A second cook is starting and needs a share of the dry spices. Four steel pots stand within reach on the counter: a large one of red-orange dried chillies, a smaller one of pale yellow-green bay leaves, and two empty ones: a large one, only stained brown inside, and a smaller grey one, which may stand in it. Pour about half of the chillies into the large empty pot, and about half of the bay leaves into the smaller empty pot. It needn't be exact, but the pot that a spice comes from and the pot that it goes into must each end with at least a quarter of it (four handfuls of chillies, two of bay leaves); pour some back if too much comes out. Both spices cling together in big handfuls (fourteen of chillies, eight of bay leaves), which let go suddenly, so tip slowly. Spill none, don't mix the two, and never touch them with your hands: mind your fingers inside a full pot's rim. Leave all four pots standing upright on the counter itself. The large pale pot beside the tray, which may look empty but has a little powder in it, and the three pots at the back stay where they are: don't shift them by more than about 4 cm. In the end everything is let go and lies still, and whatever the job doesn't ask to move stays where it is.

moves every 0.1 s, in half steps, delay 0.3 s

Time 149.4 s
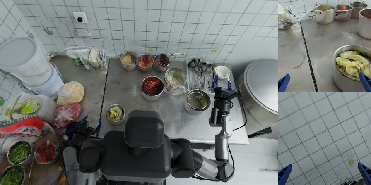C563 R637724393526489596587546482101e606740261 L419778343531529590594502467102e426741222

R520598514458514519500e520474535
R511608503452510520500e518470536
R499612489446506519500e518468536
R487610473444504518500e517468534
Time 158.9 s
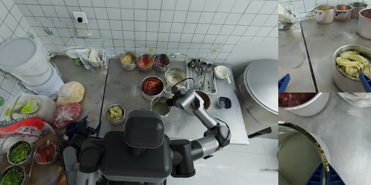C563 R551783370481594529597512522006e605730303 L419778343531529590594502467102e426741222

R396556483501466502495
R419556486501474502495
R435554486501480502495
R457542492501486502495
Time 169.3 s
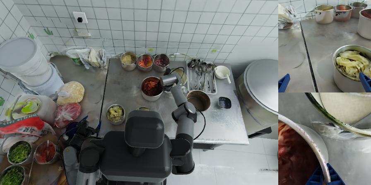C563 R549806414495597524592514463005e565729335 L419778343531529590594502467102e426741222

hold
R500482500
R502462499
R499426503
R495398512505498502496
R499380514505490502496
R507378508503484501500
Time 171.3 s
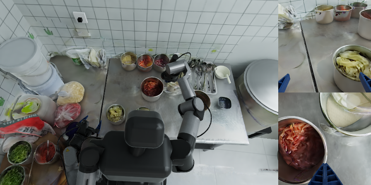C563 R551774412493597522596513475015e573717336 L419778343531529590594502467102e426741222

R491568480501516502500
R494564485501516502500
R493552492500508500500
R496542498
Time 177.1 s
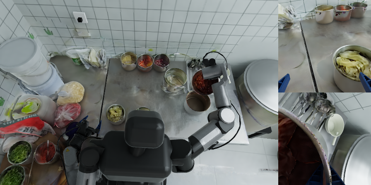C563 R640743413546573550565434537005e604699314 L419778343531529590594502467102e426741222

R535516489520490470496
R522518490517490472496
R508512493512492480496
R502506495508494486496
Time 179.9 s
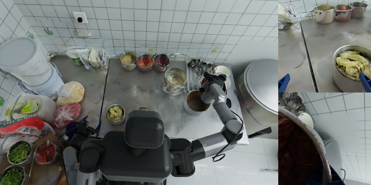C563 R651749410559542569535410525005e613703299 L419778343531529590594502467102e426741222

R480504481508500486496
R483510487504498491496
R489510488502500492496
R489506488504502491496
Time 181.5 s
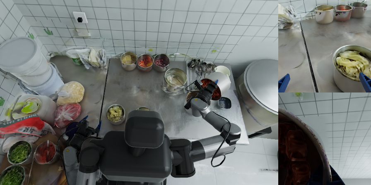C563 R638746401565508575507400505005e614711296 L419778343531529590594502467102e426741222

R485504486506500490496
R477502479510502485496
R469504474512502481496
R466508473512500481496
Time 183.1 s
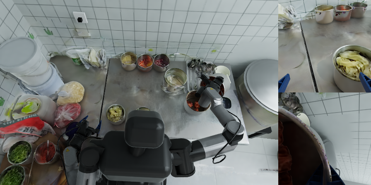C563 R649749409559541570532409526005e614704298 L419778343531529590594502467102e426741222

R497504502
R498506501
R498504501
R497504499
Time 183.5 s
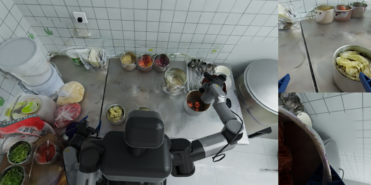C563 R651749411558543569535410526005e613703299 L419778343531529590594502467102e426741222

R497504499
hold
hold
hold
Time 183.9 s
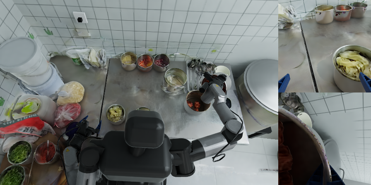C563 R651749411558543569535410526005e613703299 L419778343531529590594502467102e426741222

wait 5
R479492484509498488496
R459484468518498476496
R449488462521498468496
R455496461520500466496
R455502461521500468496
R451506461522500469496
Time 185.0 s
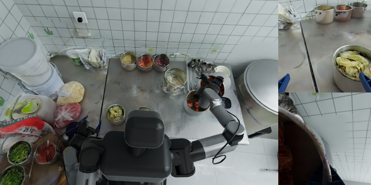C563 R644746406563526573522404515005e614706297 L419778343531529590594502467102e426741222

R445504455524502466496
R440500451525502463496
R489506488502500495496
R541512527480500525496
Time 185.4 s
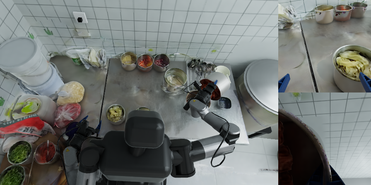C563 R634745398566498575498400498005e614713296 L419778343531529590594502467102e426741222

R562486536480502530496
R555464536488504523496
R548478532485502522496
R547488531483502526496
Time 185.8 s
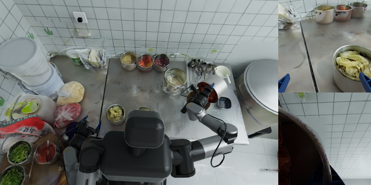C563 R636750400565510576507401507005e613713296 L419778343531529590594502467102e426741222

R550486531484502525496
R551486533486504524496
R543488526489504518496
R532490523493502513496
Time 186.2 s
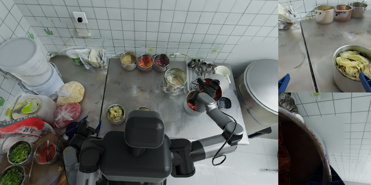C563 R645751406560534572526406522005e614705297 L419778343531529590594502467102e426741222

R513494515497500506496
R504494507
R501496502
hold
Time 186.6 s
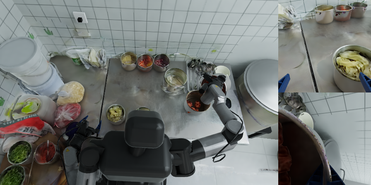C563 R651750410557544569536411528005e613703299 L419778343531529590594502467102e426741222

R503496501
hold
hold
hold
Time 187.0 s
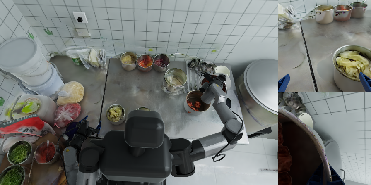C563 R651750411558544569536411528005e613703299 L419778343531529590594502467102e426741222

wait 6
R480492486510500490496
R463486471519500478496
R453492465519498473496
R457500465517500474496
R460502465517500472496
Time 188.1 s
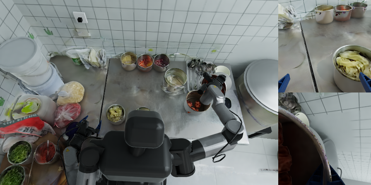C563 R648747408561534571529406520005e614704298 L419778343531529590594502467102e426741222

R456506467517498472496
R455506466517500474496
R457506465517500474496
R447506459523500468496
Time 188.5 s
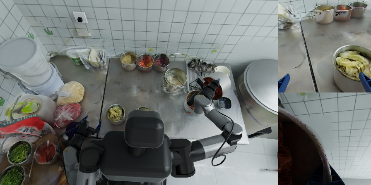C563 R639745402565511575510401506005e614710296 L419778343531529590594502467102e426741222

R437506450527500462496
R488512486502500495496
R543514526479500528496
R563488538478502533496
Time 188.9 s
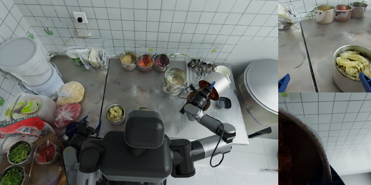C563 R628744394565482574486402488005e613717297 L419778343531529590594502467102e426741222

R557472539483502528496
R550486536481500527496
R552490535479502528496
R556488535480502530496
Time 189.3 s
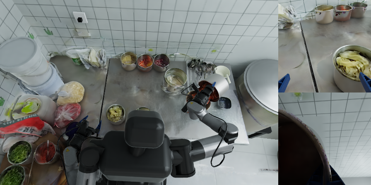C563 R637749401565511575509401506005e613712296 L419778343531529590594502467102e426741222

R554490538481502531496
R544492528487502521496
R532492521493502513496
R512500514498500508496
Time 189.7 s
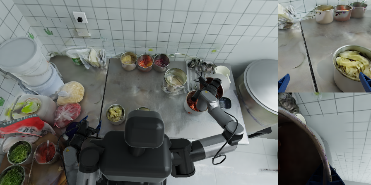C563 R647751408559539571531408524005e614704297 L419778343531529590594502467102e426741222

R501500506
hold
hold
hold
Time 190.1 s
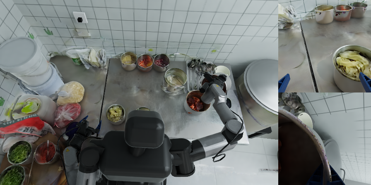C563 R651750410558544569536411526005e613702299 L419778343531529590594502467102e426741222

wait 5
R501490502493502508496
R503480505488506516496
R494462510487510521496
R479458512485512527496
R455466514484510529496
R446468514485510531496
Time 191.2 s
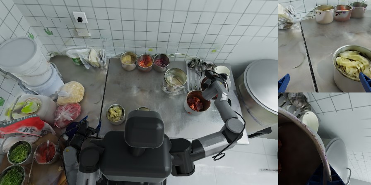C563 R651748410556556562546417533005e611701303 L419778343531529590594502467102e426741222

R432478511484510532496
R424480511485512531496
R403484511487514530496
R389486510487516530496
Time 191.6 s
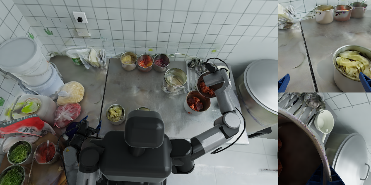C563 R642743410546574548565435538005e605698312 L419778343531529590594502467102e426741222

R379490509489516529496
R378494504491518528496
R379500502491518528496
R378504500491518528496
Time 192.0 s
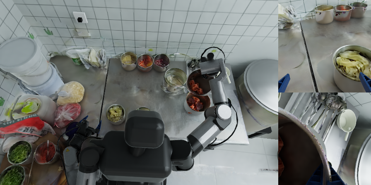C563 R622741411534587535582454534005e595695324 L419778343531529590594502467102e426741222

R378508500495518528496
R379512497495518528496
R381520493494520526496
R381524493494522526496
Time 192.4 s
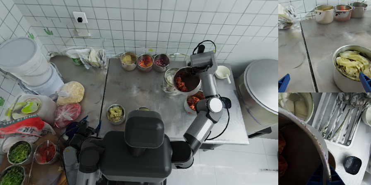C563 R598742410521594526594473522005e585694331 L419778343531529590594502467102e426741222

R386534493498522524496
R389544491499524526496e499518503
R399560488499526523496e510526497
R414570486500528521496
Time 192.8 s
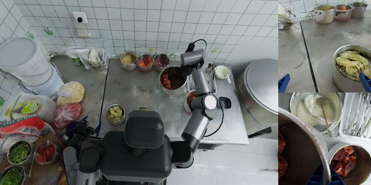C563 R576746409508597521600491504005e581696334 L419778343531529590594502467102e426741222

R431588484501526518496
R436600484500524516496
R453608485500522512496
R462614485500520509496
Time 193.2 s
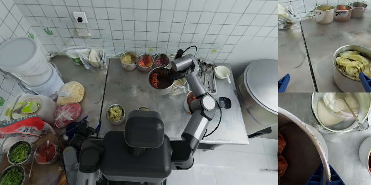C563 R558759407497597522598507482005e582703334 L419778343531529590594502467102e426741222

R472618483498516505496
R478618485498512504496
R482602489498508504496
R486586492
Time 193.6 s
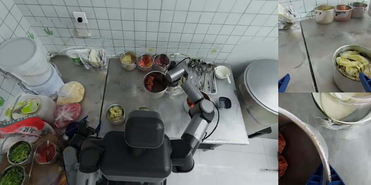C563 R552780406495597525593513467005e584714332 L419778343531529590594502467102e426741222

R490562494
R490548494
R489526497
R489510497
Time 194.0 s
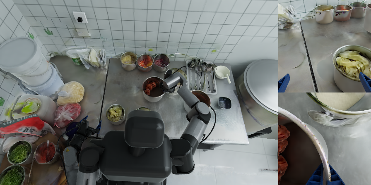C563 R551797405495597524592514463005e582721331 L419778343531529590594502467102e426741222

R490502499
R490502499
R490502499
R490502499
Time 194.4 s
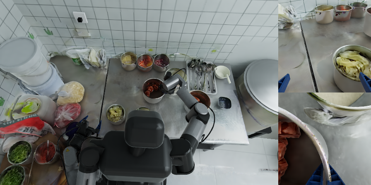C563 R551800404495597524592514463005e582723331 L419778343531529590594502467102e426741222

R492502498
R495502498
R496500498
hold
hold
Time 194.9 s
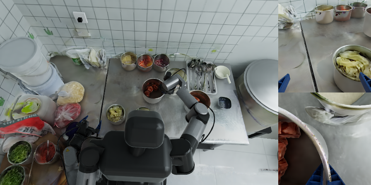C563 R550800404495597524592514463005e582723331 L419778343531529590594502467102e426741222

hold
R503504501
R503506501
R500508500
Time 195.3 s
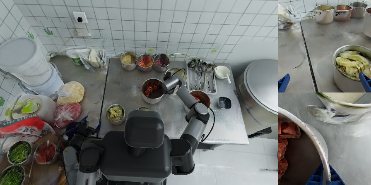C563 R549800404494597524592514463005e582724331 L419778343531529590594502467102e426741222

R497508499
R498508501
R500508500
R500508500
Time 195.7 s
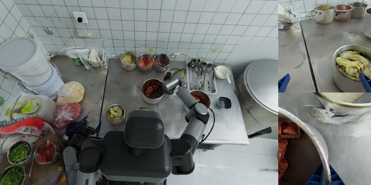C563 R549801404494597524592515463005e581724331 L419778343531529590594502467102e426741222

R498506501
R498506501
R498506501
R500508500
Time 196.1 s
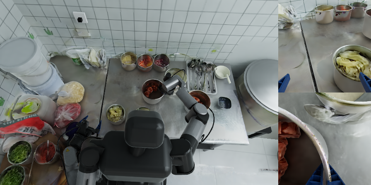C563 R550802404494597524592514463005e581725330 L419778343531529590594502467102e426741222

R500506500
R500506500
R498508501
R497510499
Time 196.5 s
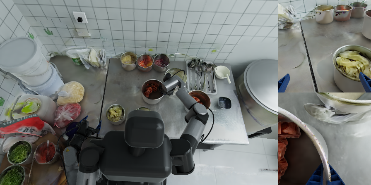C563 R549804404494597524592514463005e581725330 L419778343531529590594502467102e426741222

R499508498501500497496
R500506500
R498506501
R497508499
